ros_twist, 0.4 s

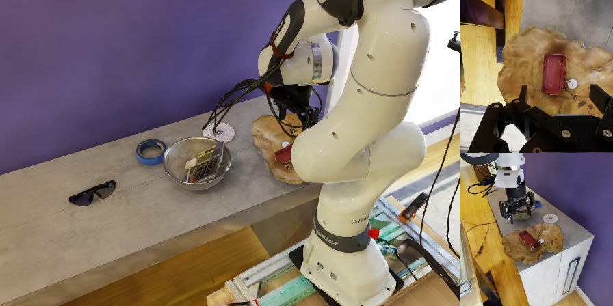R 347 -143 160, -1 1 -100, 99 11 0, 87. Camera -431 562 1032, 62 -39 -68, -53 -85 0

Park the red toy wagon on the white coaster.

twist: {linear: {x: -0.001, y: -0.002, z: -0.001}, angular: {x: 0.00, y: 0.00, z: 0.00}}
gripper: {position: 0.087}
